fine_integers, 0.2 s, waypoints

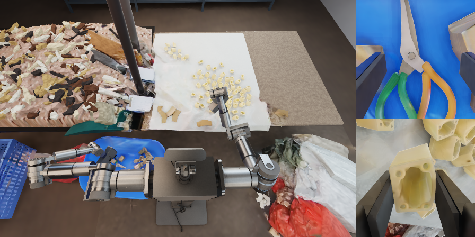R 565 -320 353, 22 -42 -88, 56 -69 46, 25. L 218 532 89, -17 -22 -96, -90 44 6, 52. Camera -151 29 1518, 47 -1 -88, -2 -100 0
56513,-31979,35346,25116,8593,967,2481,21777,53180,8852,15338,-24323,1441,5194

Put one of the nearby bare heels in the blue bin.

56510,-31962,35336,25126,8595,969,1602,21777,53204,8860,15340,-24326,1435,5224
